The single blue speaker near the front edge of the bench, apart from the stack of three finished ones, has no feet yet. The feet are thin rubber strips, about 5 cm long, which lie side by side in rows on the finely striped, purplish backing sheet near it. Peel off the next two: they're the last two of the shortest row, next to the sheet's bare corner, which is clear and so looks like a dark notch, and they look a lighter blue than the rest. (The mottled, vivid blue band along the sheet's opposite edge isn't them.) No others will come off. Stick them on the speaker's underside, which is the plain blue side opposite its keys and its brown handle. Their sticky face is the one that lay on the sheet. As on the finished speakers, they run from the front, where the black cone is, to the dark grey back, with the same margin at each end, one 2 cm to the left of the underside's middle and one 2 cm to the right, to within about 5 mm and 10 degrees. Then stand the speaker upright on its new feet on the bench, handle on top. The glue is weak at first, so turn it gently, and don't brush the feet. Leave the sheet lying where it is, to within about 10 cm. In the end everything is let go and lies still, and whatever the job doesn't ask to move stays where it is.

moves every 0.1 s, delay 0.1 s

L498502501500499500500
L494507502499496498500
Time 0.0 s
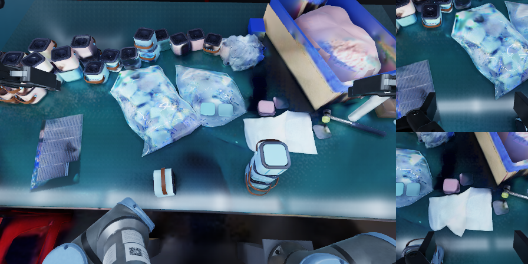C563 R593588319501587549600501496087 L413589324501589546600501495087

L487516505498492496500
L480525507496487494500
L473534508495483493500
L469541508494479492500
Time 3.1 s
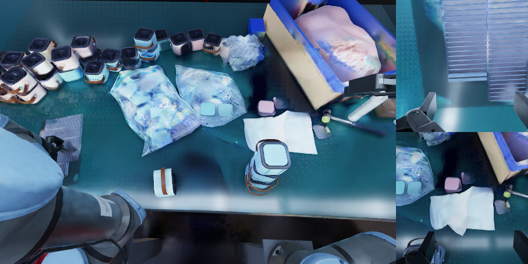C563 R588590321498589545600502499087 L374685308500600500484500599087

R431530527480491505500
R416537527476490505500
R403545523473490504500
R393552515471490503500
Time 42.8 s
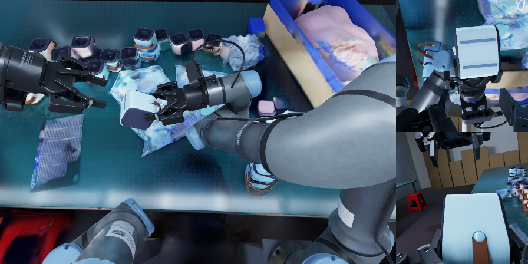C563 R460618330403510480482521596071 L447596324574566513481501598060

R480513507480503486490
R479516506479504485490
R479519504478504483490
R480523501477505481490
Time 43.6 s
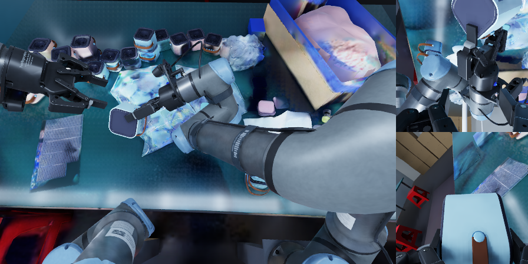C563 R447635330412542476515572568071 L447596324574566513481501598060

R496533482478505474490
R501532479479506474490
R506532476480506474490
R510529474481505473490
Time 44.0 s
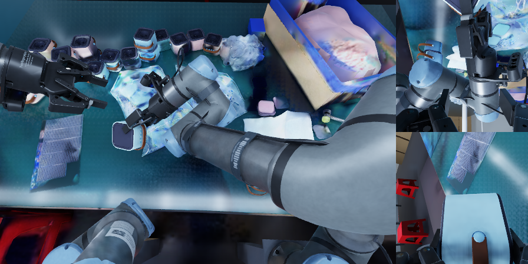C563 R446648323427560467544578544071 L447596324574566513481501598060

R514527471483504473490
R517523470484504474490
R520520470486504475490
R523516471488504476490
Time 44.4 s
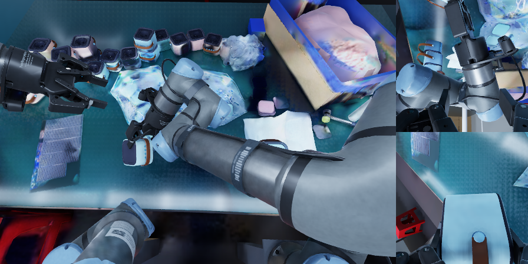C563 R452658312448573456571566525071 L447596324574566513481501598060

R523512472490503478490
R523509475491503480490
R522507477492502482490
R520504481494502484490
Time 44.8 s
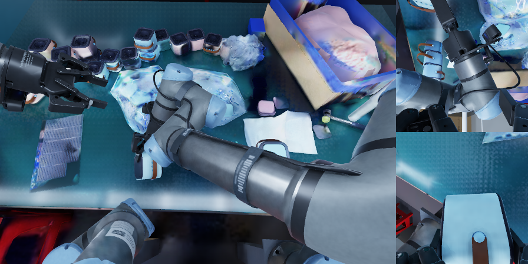C563 R461662302466578448587547515071 L447596324574566513481501598060

R516502484495501487490
R512501489497501491490
R507500493498500495490
R503499497
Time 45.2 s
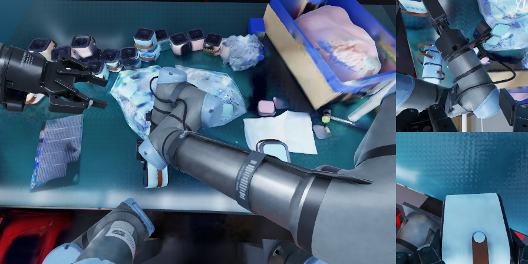C563 R465663298476579444592537512071 L447596324574566513481501598060

hold
hold
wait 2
R503505499499500495490
R505511497497500489490
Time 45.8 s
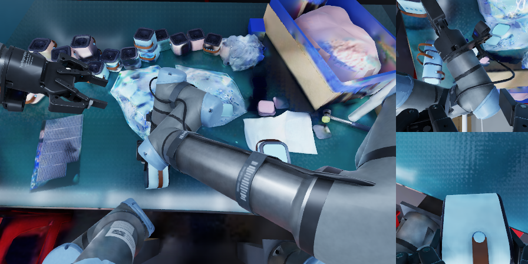C563 R466663297477579444593535512071 L447596324574566513481501598060

R505512497497500489490
R505512496497500489490
R506511496497501489490
R505512496497501488490
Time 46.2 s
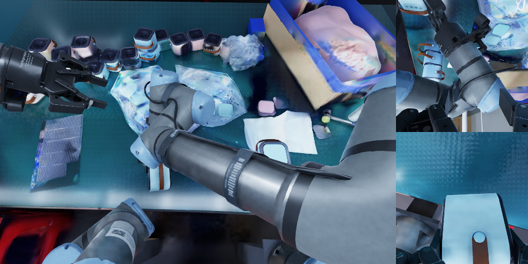C563 R468667296489580440597522511071 L447596324574566513481501598060

R504511497497500490490
R504511497497500491490
R504511498497500491490
R503509498498500492490
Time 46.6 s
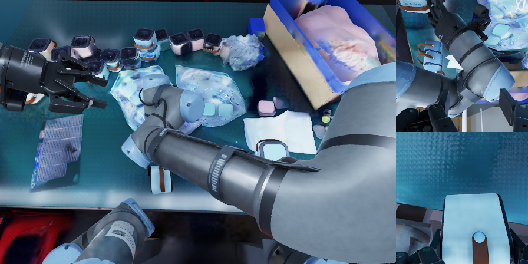C563 R469670295498578437599510510071 L447596324574566513481501598060

R502509499499500494490
R502508499499500496490
R501508499499500497490
R501507499499500497490
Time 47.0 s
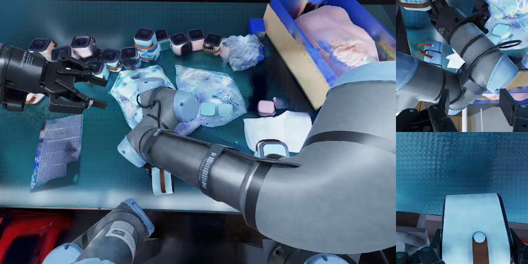C563 R470673294503577436599505510071 L447596324574566513481501598060

R501507499
R501506500499500497490
R501506500
R501506500
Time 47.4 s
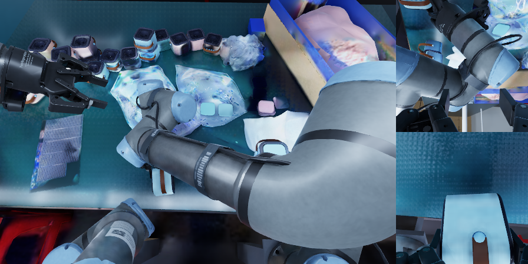C563 R470675294505576436599502510071 L447596324574566513481501598060

R501505499500500499490
R501505499499500498490
R501505499
R501504500
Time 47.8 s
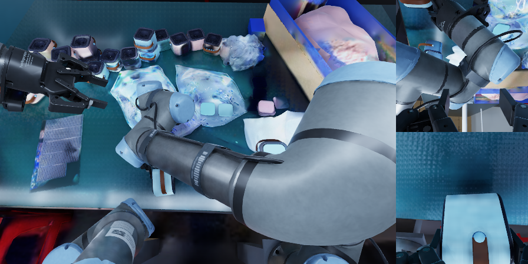C563 R470676294506576435599501510071 L447596324574566513481501598060

R501504500500500499490
R501504500
R501504500
R501504500
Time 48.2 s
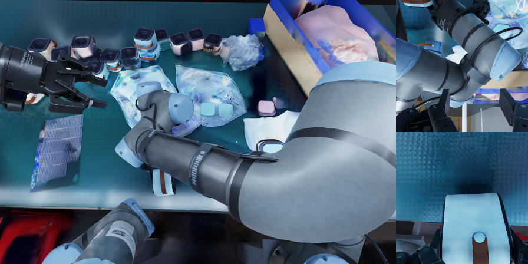C563 R470677294507576435599500510071 L447596324574566513481501598060

R501504500
R501505499
R501504499
R501504499
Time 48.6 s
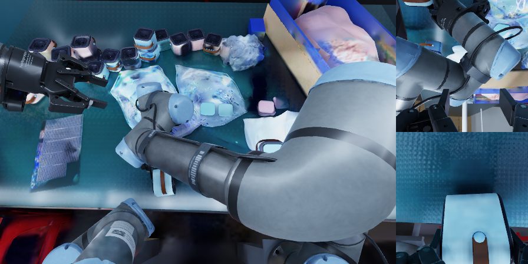C563 R470678294507576435599500510071 L447596324574566513481501598060

R501504500
R501503500
R501503500
R501502500
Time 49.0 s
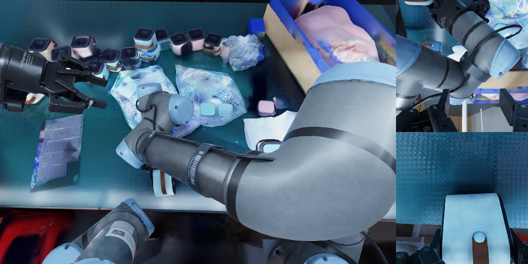C563 R470679294507576435599500510071 L447596324574566513481501598060

R501502500
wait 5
R500500500500500499516
R500500500500500499516
R500500500500500500516
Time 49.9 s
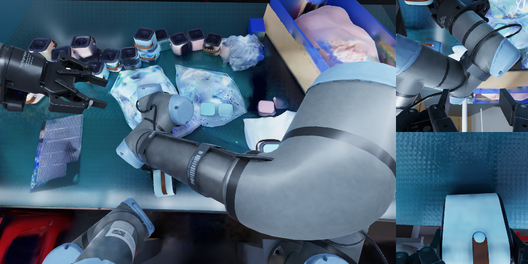C563 R470679294507576435599499510077 L447596324574566513481501598060

R500499499500500500510
hold
hold
hold
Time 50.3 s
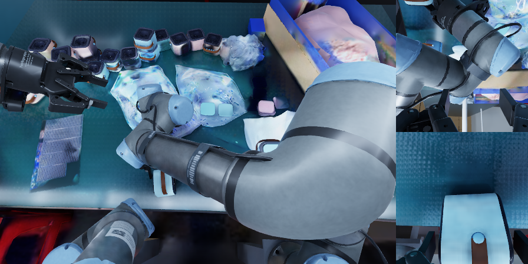C563 R470679294507576435599499510087 L447596324574566513481501598060

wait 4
R499496504 L494500500
R499492507 L488500500
R499489510 L483499500
R500493508 L487499500
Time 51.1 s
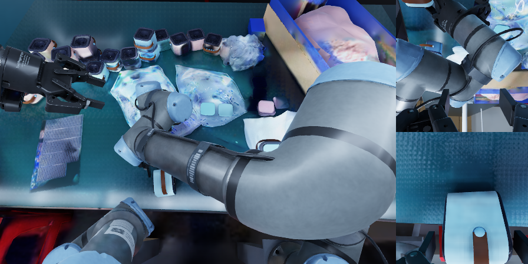C563 R470676296508576435599499510087 L444597324574566513481501598060

R499492508 L488499500
R500492508 L488500500
R500491509 L487499501
R500492509 L488500501
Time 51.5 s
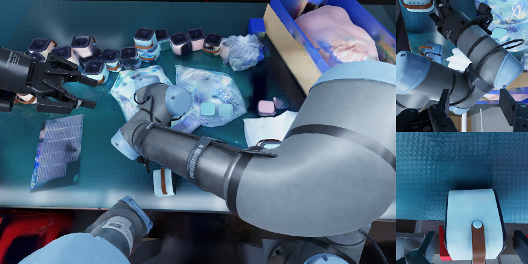C563 R470673299507576435599499510087 L440597324574566513481501598060

R499493508 L489499501
R500494507 L490500500
R500496505 L492499500
R501497505 L493500500
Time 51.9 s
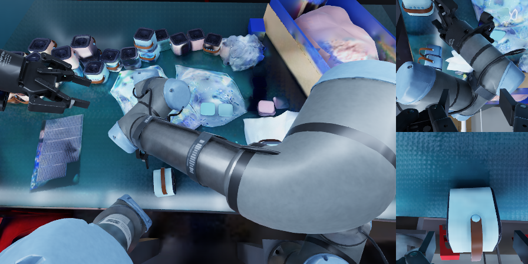C563 R469670301507576435599499510087 L436597324574566513481501598060

R500497505 L493499500
R501497505 L493499500
R500497504 L494499500
R501498504 L494500501
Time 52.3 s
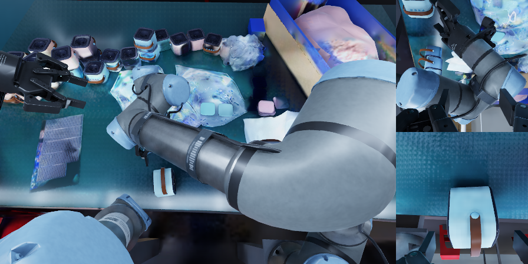C563 R469668303507576435599499510087 L434596324574566513481501598060

R500498504 L495500501
R501499503 L495499500
R500499503 L496499500
R500499503 L495499500
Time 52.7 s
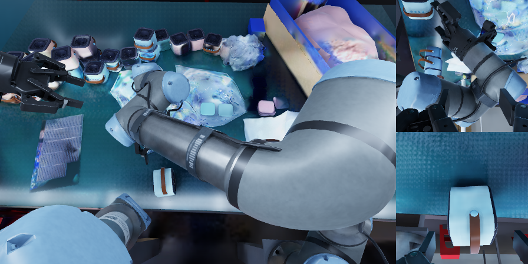C563 R469667304507576435599499510087 L433596324574566513481501598060

R500499503 L496500501
R501500502 L496500500
R501500502 L497500500
R501500502 L496499500
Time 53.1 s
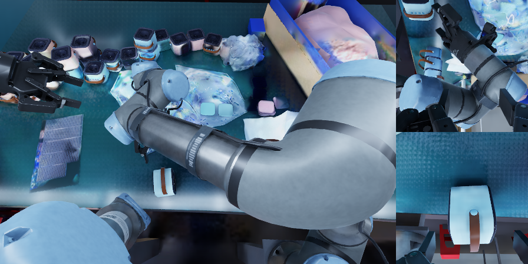C563 R469666304507576435599499510087 L432597324574566513481501598060

R501500502 L497499500
R501500502 L497499500
R500500503 L497500500
R500500503 L496500500
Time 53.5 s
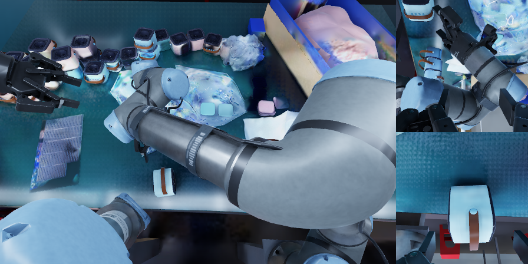C563 R469665305507576435599499510087 L431597324574566513481501598060

R500500503 L496499501
R501500502 L496499501
R501500502 L497499500
hold
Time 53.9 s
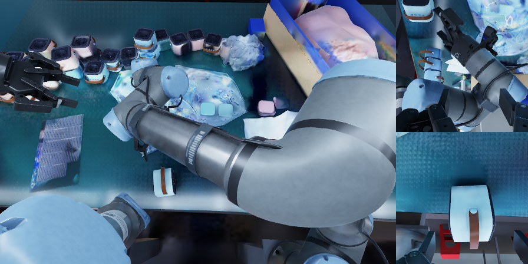C563 R469665306507576435599499510087 L430597324574566513481501598060

hold
R501502500
R501502500
hold
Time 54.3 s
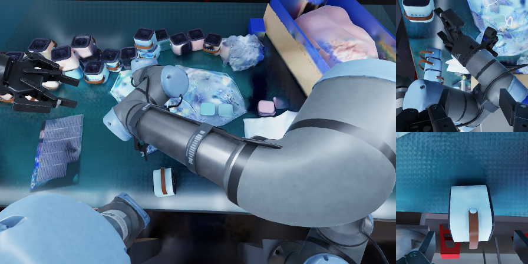C563 R469665306507576435599499510087 L429596324574566513481501598060

hold
hold
hold
hold
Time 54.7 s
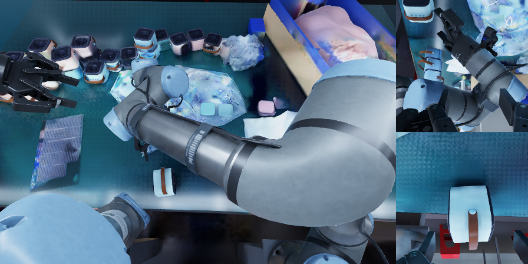C563 R469665306507576435599499510087 L429596324574566513481501598060

hold
hold
hold
hold
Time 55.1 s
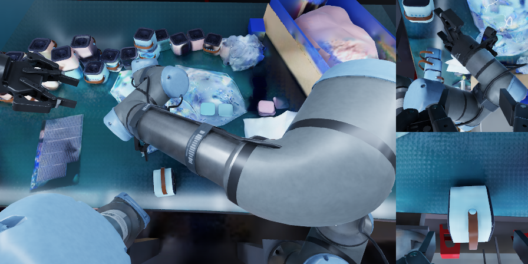C563 R469665306507576435599499510087 L429596324574566513481501598060

done
